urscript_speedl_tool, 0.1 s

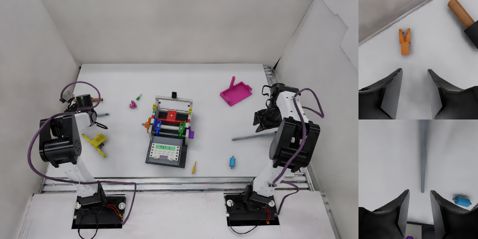R 356 853 487, 8 100 4, 15 3 -99, 30. L -495 905 572, -70 55 46, 55 0 83, 40. Camera 946, 0 85 53, 100 0 0

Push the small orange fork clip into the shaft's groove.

speedl(in_tool([0.000, 0.000, 0.000, 0.00, 0.00, 0.00]), a=5) # right
rq_move(174) # right
speedl(in_tool([0.003, -0.004, -0.001, -0.01, 0.03, 0.00]), a=5) # left
rq_move(145) # left
